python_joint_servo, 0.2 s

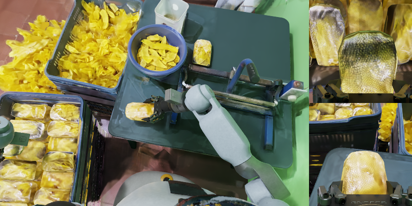R joints -35 78 -14 84 -15 -26 -65, 392 158 76, -6 71 -71, 100 9 0, 72. L joints 157 -17 -88 -102 29 22 55, 158 701 96, -5 50 -86, -99 -10 0, 85. Camera 110 63 1027, 33 5 -94, 16 -99 0
right.servo_j([-0.611, 1.364, -0.241, 1.469, -0.263, -0.459, -1.127])
right.gripper.move(0.072)
left.servo_j([2.746, -0.298, -1.528, -1.789, 0.509, 0.380, 0.955])
left.gripper.move(0.085)

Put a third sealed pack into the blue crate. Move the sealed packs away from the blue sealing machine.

right.servo_j([-0.613, 1.365, -0.243, 1.469, -0.263, -0.460, -1.124])
right.gripper.move(0.051)
left.gripper.move(0.062)
